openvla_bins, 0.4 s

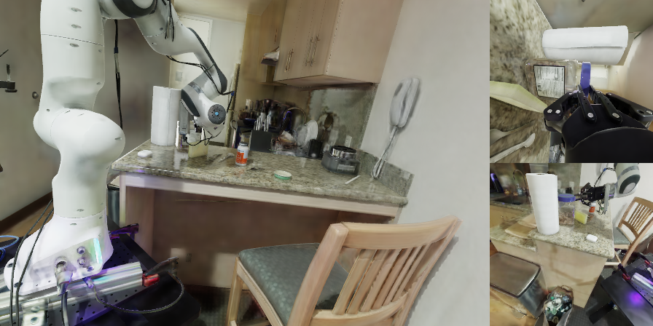R -232 -209 1185, -40 -11 91, 6 -99 -10, 21. Camera 336, 15 -95 -28

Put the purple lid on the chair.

131 113 123 128 128 128 49
